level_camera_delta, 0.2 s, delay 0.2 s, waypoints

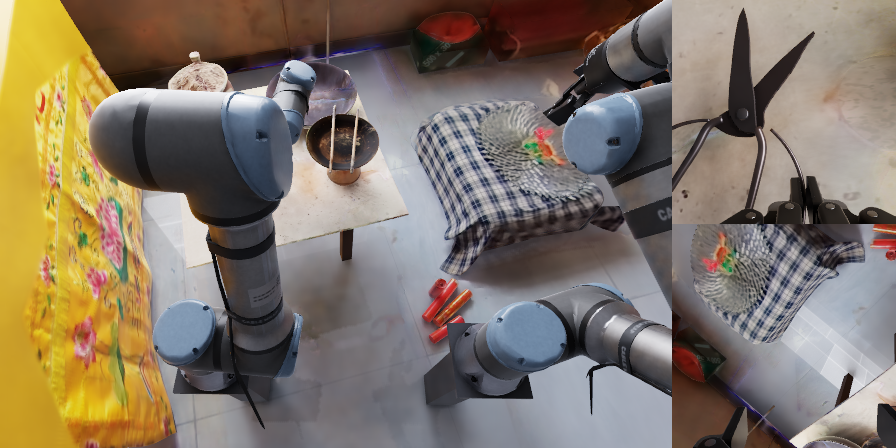R 398 494 546, 0 87 50, -61 40 -69, 88. L -208 857 678, -40 91 -8, -19 0 98, 8. Camera 918, -1 87 50, 100 1 0

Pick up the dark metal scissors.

R500500501500507504500 L501495501501495500492
